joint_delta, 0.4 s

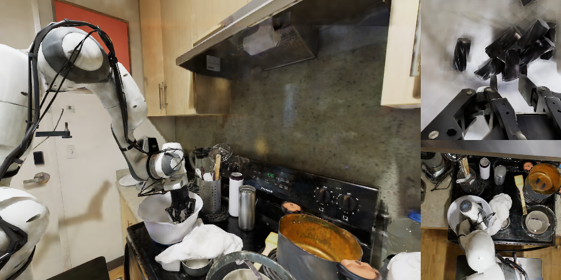R joints 32 14 -15 -138 -16 148 119, 471 117 58, -2 -18 -98, 100 2 -2, 28. Camera 134 -459 502, 64 76 -13, 76 -65 -1

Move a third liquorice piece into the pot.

R502529500507499529509499
